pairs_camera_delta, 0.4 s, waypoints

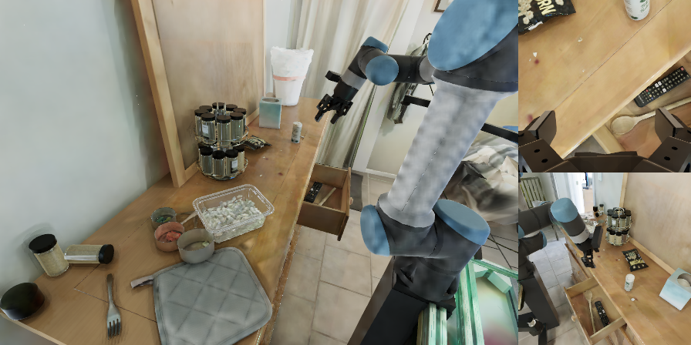R 253 -199 960, -40 70 59, 81 -2 59, 85. Camera 806, 6 -84 -54

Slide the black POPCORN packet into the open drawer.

position x=-92 y=-24 z=+61 rotation rx=+6.8 ry=-7.5 rz=-6.5 grip=+1
